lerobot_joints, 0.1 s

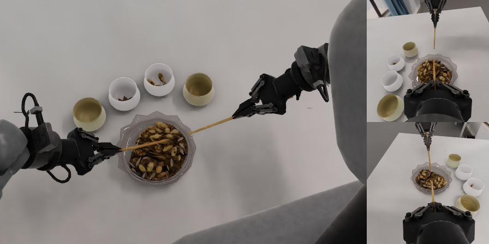R joints 42 37 -121 100 57 13 -24, 411 -114 125, 8 69 -72, 100 -4 8, 6. L joints 12 -25 47 -96 -26 3 45, 412 153 122, 10 -69 -71, -99 -2 -12, 6. Camera -21 147 1101, 42 -14 -90, -31 -95 0
{"right_j1.pos": 42.4, "right_j2.pos": 37.1, "right_j3.pos": -120.8, "right_j4.pos": 99.9, "right_j5.pos": 57.5, "right_j6.pos": 12.6, "right_j7.pos": -23.8, "right_grip.pos": 6, "left_j1.pos": 12.3, "left_j2.pos": -24.6, "left_j3.pos": 46.5, "left_j4.pos": -96.1, "left_j5.pos": -26.5, "left_j6.pos": 2.9, "left_j7.pos": 44.6, "left_grip.pos": 6}

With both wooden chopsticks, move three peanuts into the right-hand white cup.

{"right_j1.pos": 39.5, "right_j2.pos": 32.3, "right_j3.pos": -121.6, "right_j4.pos": 101.7, "right_j5.pos": 53.9, "right_j6.pos": 16.8, "right_j7.pos": -23.1, "right_grip.pos": 0, "left_j1.pos": 15.9, "left_j2.pos": -21.2, "left_j3.pos": 47.0, "left_j4.pos": -97.1, "left_j5.pos": -28.7, "left_j6.pos": -2.4, "left_j7.pos": 42.6, "left_grip.pos": 0}
